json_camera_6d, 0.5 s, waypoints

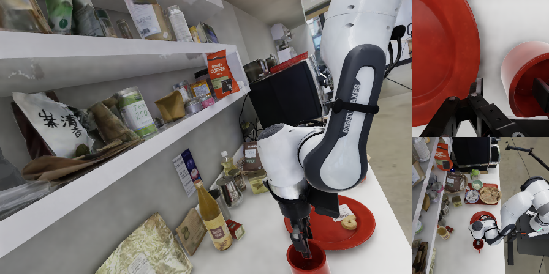R 276 294 539, 36 91 21, -48 38 -79, 63. Camera 548, -36 -91 -21
{"arm": {"position": [0.276, 0.294, 0.539], "rotation": [0.800, -0.189, -0.569, -0.477, 0.376, -0.795], "gripper": 0.063}}

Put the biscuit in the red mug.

{"arm": {"position": [0.285, 0.246, 0.543], "rotation": [0.881, -0.275, -0.385, -0.298, 0.308, -0.903], "gripper": 0.062}}
